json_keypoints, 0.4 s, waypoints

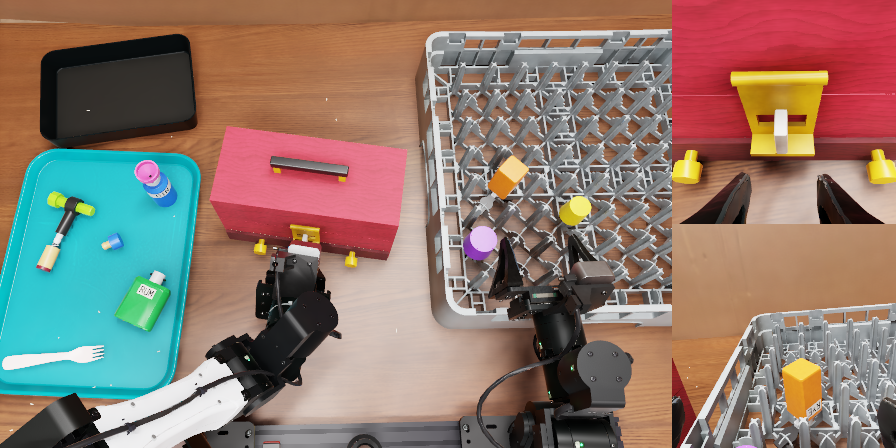R 246 -244 194, 100 6 -2, 6 -99 -11, 88. L 256 78 86, 83 -13 -54, -17 -99 -2, 30. Camera 32 36 907, 33 -1 -94, -2 -100 1
{"right": {"points": [126.0, -251.5, 196.6, 242.5, -190.3, 200.1, 249.0, -297.7, 188.1]}, "left": {"points": [155.5, 93.9, 150.6, 251.4, 53.6, 85.8, 259.8, 102.9, 86.7]}}

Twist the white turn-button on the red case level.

{"right": {"points": [126.0, -251.5, 196.7, 242.5, -190.4, 200.1, 249.0, -297.7, 188.2]}, "left": {"points": [175.1, 91.8, 140.7, 271.2, 51.7, 75.9, 279.9, 101.3, 77.8]}}
